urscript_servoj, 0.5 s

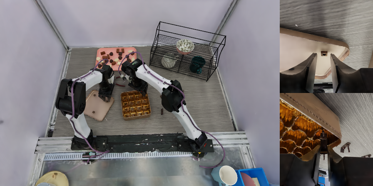R joints 46 142 133 -85 4 -7, 307 -7 71, 0 -9 -100, 80 -60 5, 14. L joints -14 107 67 -50 0 -6, 283 233 22, 1 0 -100, -14 -99 0, 27. Camera -133 0 939, 45 2 -89, 2 -100 -1
servoj([0.8061, 2.4726, 2.3262, -1.4873, 0.0661, -0.1187]) # right
rq_move(215) # right
servoj([-0.2489, 1.8743, 1.1763, -0.8642, -0.0061, -0.1042]) # left
rq_move(176) # left

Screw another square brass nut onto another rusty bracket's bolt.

servoj([0.8087, 2.5399, 2.3696, -1.4996, 0.0713, -0.1069]) # right
rq_move(255) # right
servoj([-0.2489, 1.8953, 1.1763, -0.8604, -0.0061, -0.1102]) # left
rq_move(173) # left
